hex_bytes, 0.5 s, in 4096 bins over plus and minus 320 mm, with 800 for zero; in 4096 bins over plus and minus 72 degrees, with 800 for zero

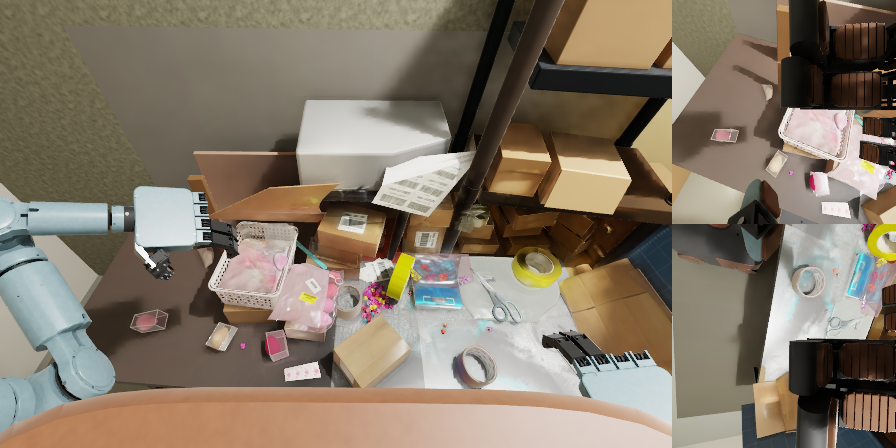R 397 604 139, 16 99 -7, -40 0 -91, 117, tips -77 -52 121, -112 -183 109, -88 -197 103, -14 -81 61, 5 -92 52. L -293 513 370, -46 88 13, 69 25 68, 103, tips -78 61 116, -99 176 111, -76 189 107, -12 82 61, 8 92 53. Base. Camera 890, -1 75 66, 100 1 0

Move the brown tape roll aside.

8008008008008008003238008008008008008008008008008008008008008008008008008008008008004B880080080080080080080080080080080080080080080089683F809
